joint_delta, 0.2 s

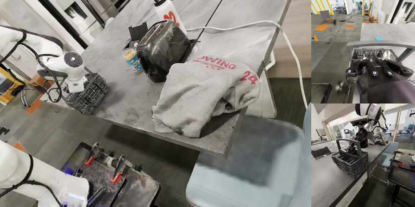R joints 6 7 17 -141 90 127 36, 414 350 152, -2 87 -49, 100 2 0, 24. Camera 133 -737 509, 39 70 -60, 48 -71 -52

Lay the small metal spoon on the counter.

R460474472467503396468476
